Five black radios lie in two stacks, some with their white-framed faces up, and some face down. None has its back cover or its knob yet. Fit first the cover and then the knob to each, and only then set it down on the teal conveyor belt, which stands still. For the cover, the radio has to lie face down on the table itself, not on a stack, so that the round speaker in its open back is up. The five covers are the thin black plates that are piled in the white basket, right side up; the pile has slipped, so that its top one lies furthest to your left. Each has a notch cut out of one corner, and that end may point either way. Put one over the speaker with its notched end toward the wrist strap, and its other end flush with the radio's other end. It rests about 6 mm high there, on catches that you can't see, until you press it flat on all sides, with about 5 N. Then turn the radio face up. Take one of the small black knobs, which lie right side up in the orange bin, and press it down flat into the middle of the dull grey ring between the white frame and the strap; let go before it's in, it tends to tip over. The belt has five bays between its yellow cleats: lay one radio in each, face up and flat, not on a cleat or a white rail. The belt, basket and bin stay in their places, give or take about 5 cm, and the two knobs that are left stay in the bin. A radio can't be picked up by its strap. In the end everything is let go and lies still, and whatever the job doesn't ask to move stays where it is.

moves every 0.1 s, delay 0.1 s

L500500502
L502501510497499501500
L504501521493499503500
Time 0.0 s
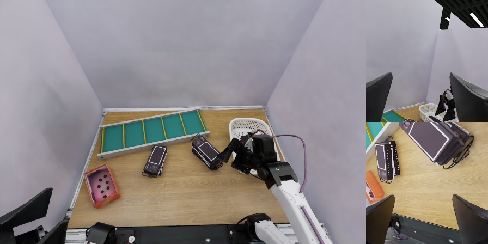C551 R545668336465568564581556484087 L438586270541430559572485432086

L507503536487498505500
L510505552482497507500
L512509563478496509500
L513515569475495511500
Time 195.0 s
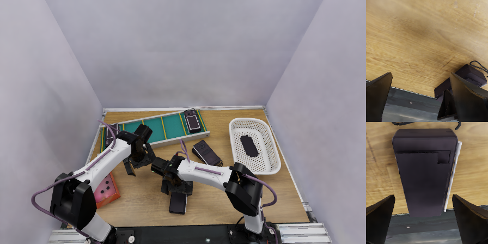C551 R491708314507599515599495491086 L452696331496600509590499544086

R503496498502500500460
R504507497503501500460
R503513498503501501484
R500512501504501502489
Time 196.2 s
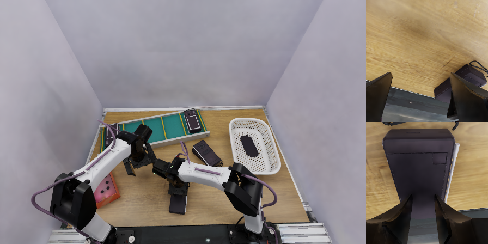C551 R493712313508599515599494491033 L452696331496600509590499544086

R526541494499501485500
R517529497500501490500
R508517500502501495500
R501507502503501498500
R496498503504501501500
R497481504504501501500
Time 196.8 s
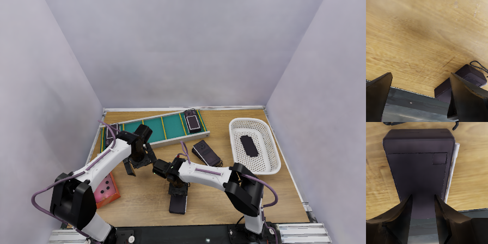C551 R493712313507599515599494491033 L452696331496600509590499544086

R497464504504501501500
R503444512504508511500
R510429520504515522500
R521431527504523535500
R527438533503530545500
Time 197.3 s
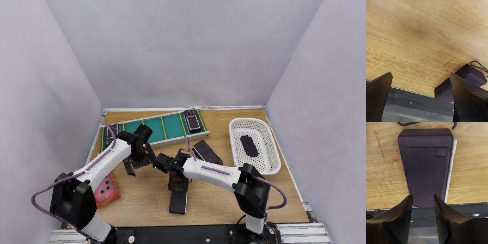C551 R493701316498599517599505485033 L452696331496600509590499544086

R526450534505530551540
R519456536507528555540
R518452538513524558540 L518502494500506502500
R520445541519522560516 L536504487499512503500
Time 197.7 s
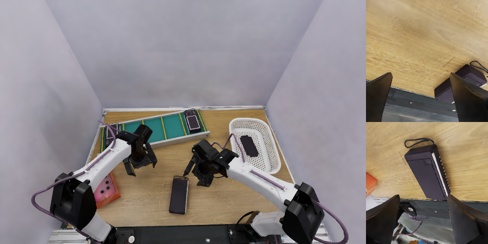C551 R510690326465590526578543455073 L452696331496600509590499544086

R529435541528517560511 L561507477498521505500
R536427539536513558500 L578510471497526506500
R545420531545506549500 L584512468497527508500
R550415520552500541500 L583512466498527509500
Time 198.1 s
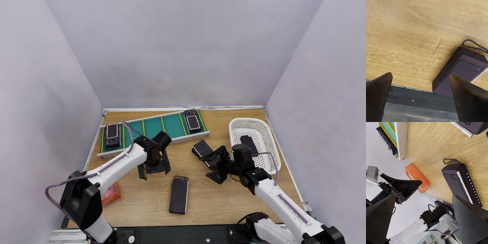C551 R528682338439557555531581451086 L470698323495599510597503522086

R548418508556495528500 L572510466499524509500
R545425497557492519500 L563508467499521508500
R528448489546491510500 L544507475499515508500
R517470486535491505500 L530505482499511507500
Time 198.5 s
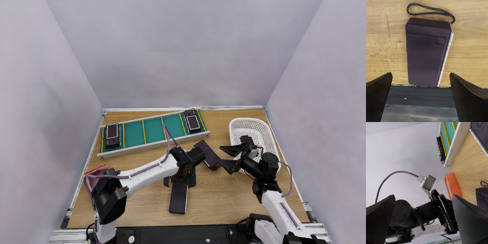C551 R545667345435513575502599484086 L495701313493599512600507494086

R508479484527492502500 L508514491499505506500
R499479485520493500500 L493522496499502505500
R494474487517494498500 L486526500499501505500
R495477490513496498500 L485526501499501504500
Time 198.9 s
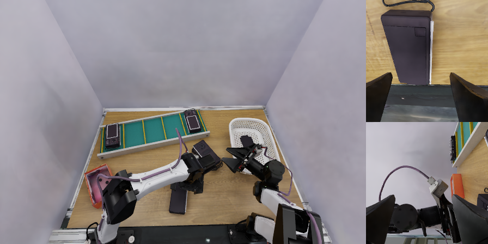C551 R549665343432497573497600501086 L499705309490599512598512487086

R497484493509497499500 L494514504
R497486495507498499500 L500506505
R498488496506499500500 L502501504
R499492498504500500500 L501500503
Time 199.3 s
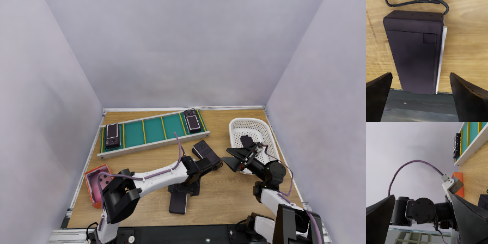C551 R548661341429493570498600508086 L496710309488599511598514488086

R500496499 L500500502
R500499501 L499499502
L498499501
R500502501
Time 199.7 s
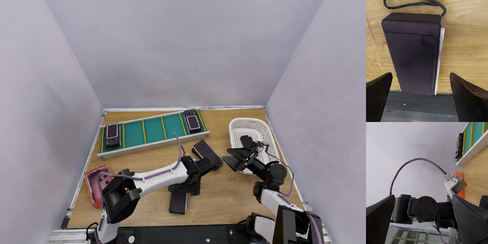C551 R548659340429490570498599512086 L497710309488599511598513488086

R500502501
R501502501
R501502501
R501501502
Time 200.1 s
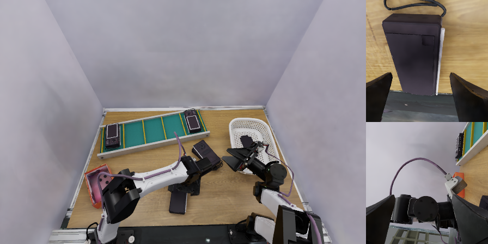C551 R548659340429490570498599512086 L497710309488599512598514486086

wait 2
R501501501
R501501501 L496506499500499500500
L491513498500498500500
L488518497
L490518498501497499500
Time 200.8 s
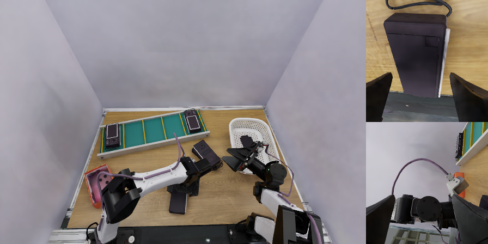C551 R548660340429491570498599511086 L494712308486598511598515486086

L498513501502498497500
L502510502502498497500
L503509502501499492500
L504509502500499488500
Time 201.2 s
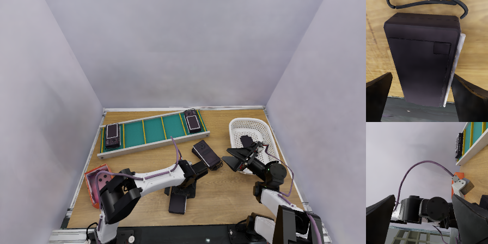C551 R548660341429491570498599511086 L492717308486598511598515487086

L505507501499499486500
L508504501499499485500
L509502500499500489500
L510502499499501492500
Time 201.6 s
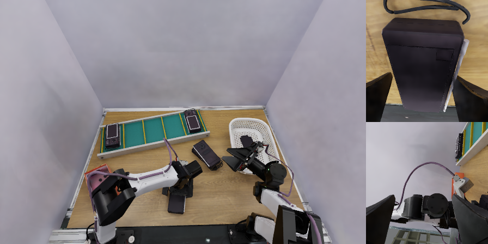C551 R548660341429491570498599511086 L491719308495599511599506490086

L510500499499501494500
L508501498498501495500
L507501497498501496475
L506501496498501496475
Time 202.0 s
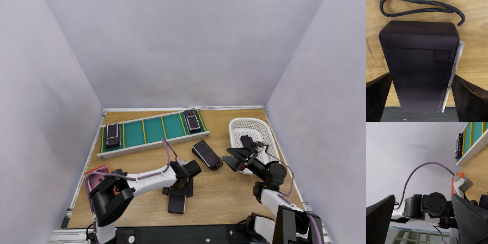C551 R548660341429491570498599511086 L492719309498599512599503490083

L505500497498501497482
L504500498499501498486
L504501498499500498486
L504500498499500498486
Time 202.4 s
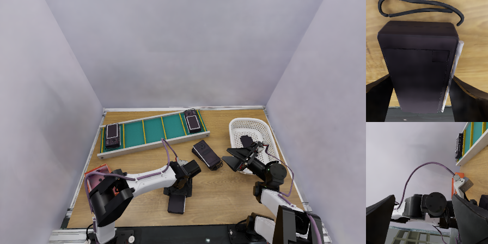C551 R548660341429491570498599511086 L492719309499599511599502489076

L504501498
L503501499
L503484499
L503467499
L504443504501496491490
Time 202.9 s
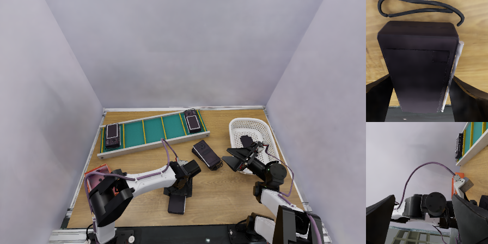C551 R548660341429491570498599511086 L492719308501600510599500489076

L505419511504492483490
L506416521507485469490
L506423527508479459490
L507440528508478453490
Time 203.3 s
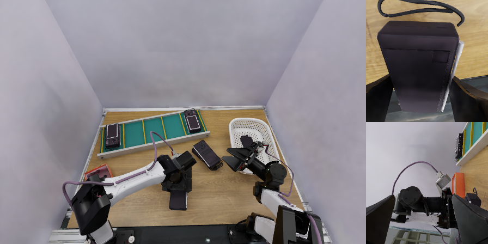C551 R548660341429491570498599511086 L495700311520597513598480495076

L510454527507479450490
R485500500500501501500 L516454529510484446490
R471499500501503503500 L521444534514486441490
R449500497501506503500 L521430536519490438490
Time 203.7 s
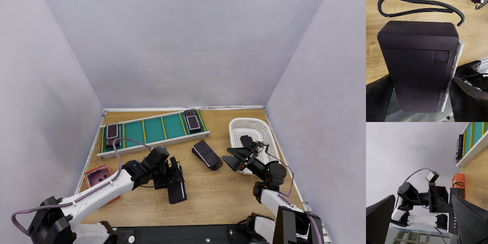C551 R546659340429490570497599512086 L491692315554580525580442513076

R438502498500510503500 L520417536524494435490
R437504501498515500500 L517412531527498439490
R442506506496520497500 L512410525530502443490
R455510510495522495500 L509415519528503452490
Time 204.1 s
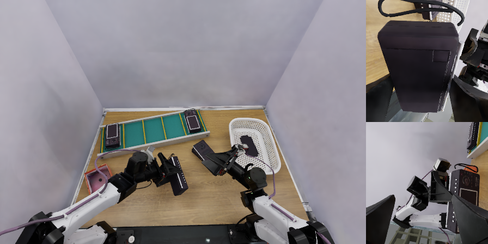C551 R522657333427486566493599514086 L493684323580545540544411512076

R463506512497522494500 L506420514527503459490
R476500515500519495500 L506434511521503470490
R483498515501516497500 L505448507516502480490
R493497513501511498500 L504458505512501486490
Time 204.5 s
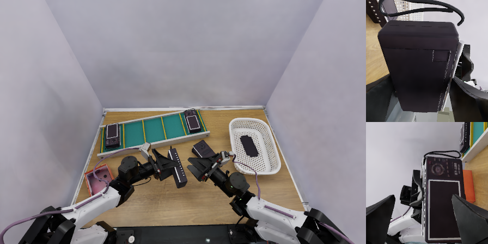C551 R508661331434493575500600510086 L494672326589512543515401497076

R498494510502507499500 L502467506510499490490
R500489508503504501500 L501473507508499492490
R498489505503502501500 L501476508507498493490
R497490504503501501500 L501478507506498493490
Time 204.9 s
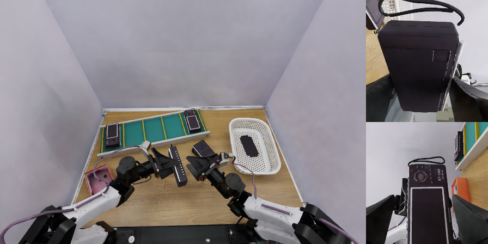C551 R508662333440495580503600508086 L495667325591506542510401492076

R496490503503500501500 L501482507505498495490
R496492502503500500500 L501485506505498496490
R497495500 L500488505504498497490
R498497499 L500491505503499498490
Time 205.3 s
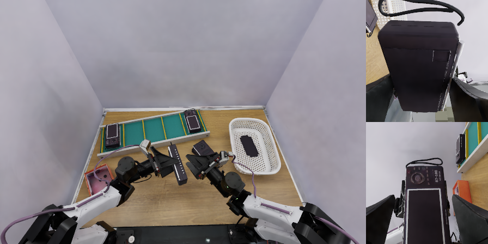C551 R508660334441494580503599510086 L495665326591501542506401489076

R499498499 L500493504
R499498499 L500496503
hold
hold
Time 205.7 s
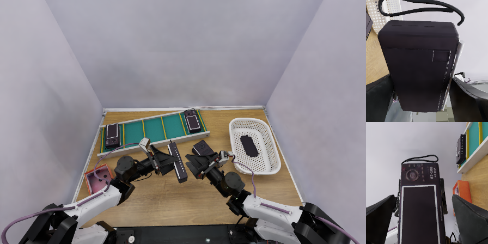C551 R507660334441493580503599511086 L495662327590498543504401487076

L500502500
L500502500
L500502500
L500502500
L500502500
L500502500
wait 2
R494500493500497500500
R488500486500494500500
R483500479500491500500
R482500477500490500500
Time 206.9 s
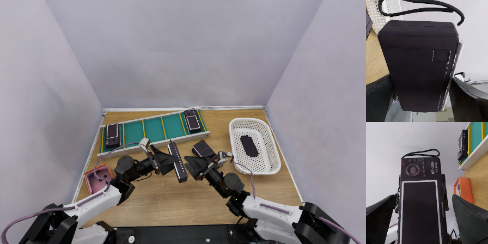C551 R505660331438493578503599512086 L495662327590498543504401487076

R484500478500491500500
R486500480500492500500
R491501487500495500500
R496500494
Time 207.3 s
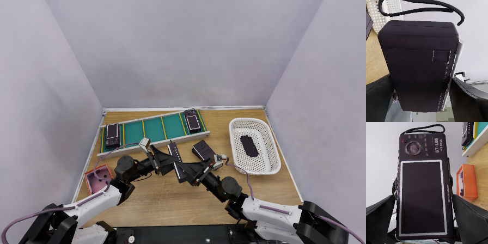C551 R499659325431492572501599512086 L495662327590498543504401487076

hold
hold
hold
R500501500500499500475
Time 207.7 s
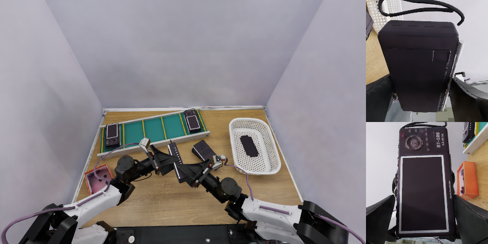C551 R499659324430492571501599512086 L495662327590498543504401487076

R500501500500499500475
R500500499500499501482
R500499499500499501486
R500499499500499501485
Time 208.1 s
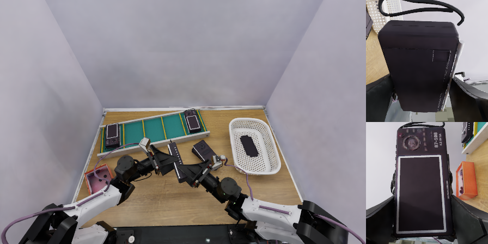C551 R499660324430493571502599512076 L495662327590498543504401488076

R500498499500499501485
R500499498
R500498498
R500499498 L500501499500500501514
R500499498 L500501499500500501511
R499499498 L500501500500500501510
R501496499 L500503499
